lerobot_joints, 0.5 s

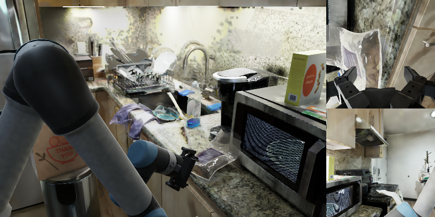R joints -171 -61 125 -206 -75 78, 587 301 32, 70 39 -60, -53 -29 -80, 85. Camera 262 -442 580, 27 89 -36, 96 -29 0
{"j1.pos": -170.5, "j2.pos": -60.5, "j3.pos": 124.7, "j4.pos": -205.7, "j5.pos": -74.6, "j6.pos": 78.2, "grip.pos": 100}

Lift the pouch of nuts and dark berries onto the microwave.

{"j1.pos": -169.4, "j2.pos": -58.6, "j3.pos": 120.8, "j4.pos": -202.8, "j5.pos": -75.7, "j6.pos": 78.7, "grip.pos": 81}
